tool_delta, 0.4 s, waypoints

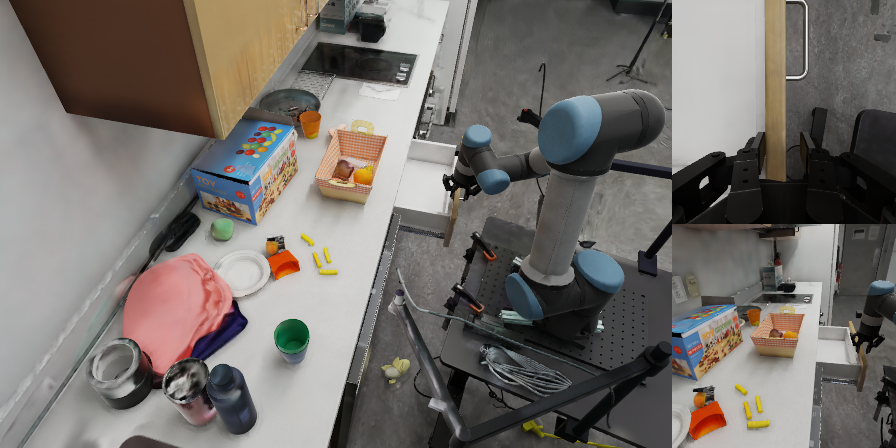R 413 1024 1080, 6 98 20, 96 0 -27, 32. Camera 1188, 0 73 68, 100 0 0

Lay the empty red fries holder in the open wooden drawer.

R503503479500500500553
